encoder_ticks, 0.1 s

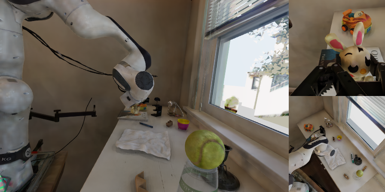R joints 36 -3 -36 -137 77 114 57, 500 208 102, 14 91 -40, 97 -20 -11, 49. Camera 303 -588 253, 30 94 -14, 95 -29 9
2456,2019,1640,487,2925,3340,2693,49

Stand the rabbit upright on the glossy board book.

2452,2082,1637,498,3028,3226,2625,8
